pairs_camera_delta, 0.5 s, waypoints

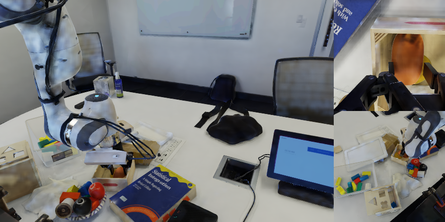R -187 237 873, 8 82 57, -100 3 8, 49. Camera 631, -3 -90 -44

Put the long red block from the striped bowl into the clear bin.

position x=-63 y=-35 z=-95 rotation rx=-5.2 ry=-4.3 rz=+3.8 grip=+22
